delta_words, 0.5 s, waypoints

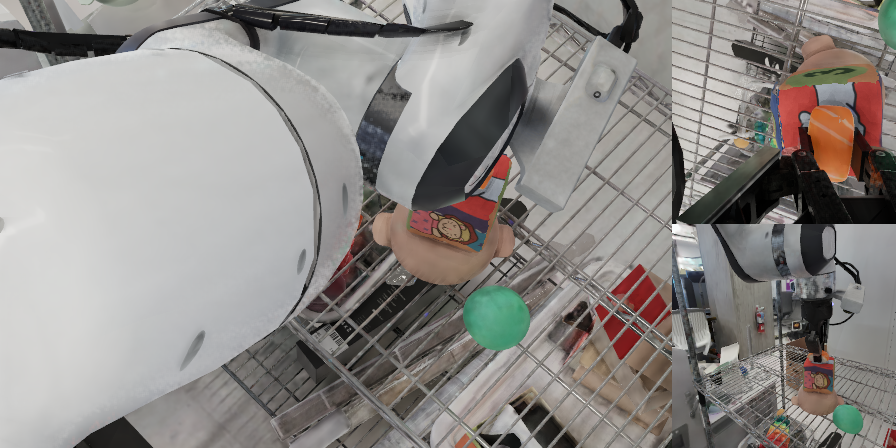R 123 682 419, 11 98 18, -48 21 -85, 31. Camera 837, 0 89 46, 100 0 0

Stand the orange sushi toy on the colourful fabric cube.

R left 2 up 1 near 1 tipaway 0 open 21
